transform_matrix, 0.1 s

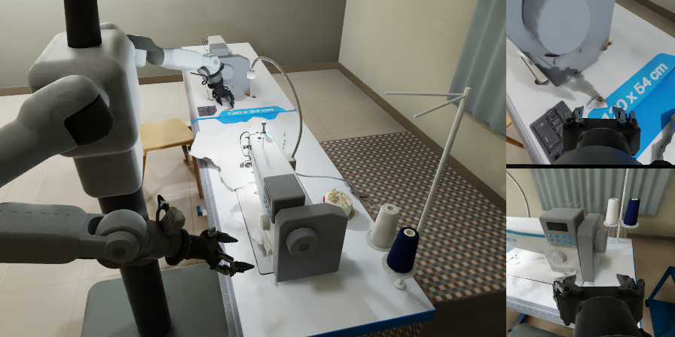R 300 -334 181, 80 22 -56, 26 -97 -2, 89. L 433 787 29, 31 35 -88, 75 -66 1, 68. Camera 191 -940 857, 17 80 -57, 98 -21 0
right matrix: 0.550 0.255 0.796 0.300 0.129 -0.967 0.221 -0.334 0.825 -0.018 -0.564 0.181; gripper: 0.089
left matrix: 0.580 0.753 0.311 0.433 0.668 -0.658 0.348 0.787 0.466 0.005 -0.885 0.029; gripper: 0.068

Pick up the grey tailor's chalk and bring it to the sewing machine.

left matrix: 0.574 0.759 0.309 0.434 0.669 -0.652 0.358 0.789 0.472 0.001 -0.881 0.029; gripper: 0.067
